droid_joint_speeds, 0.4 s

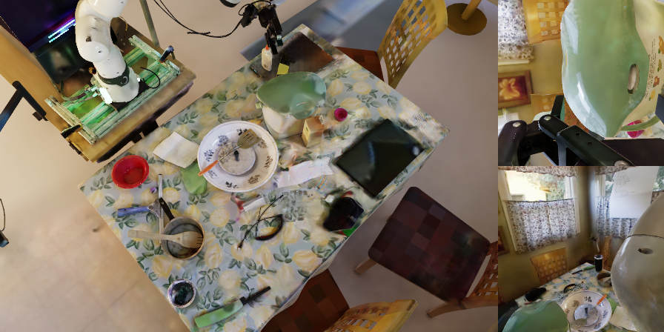R joints 55 39 16 -96 -75 94 45, 446 492 278, 79 -46 -40, -36 18 -91, 88. Camera 1058 -374 1369, -29 33 -90, 75 66 0

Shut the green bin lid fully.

done
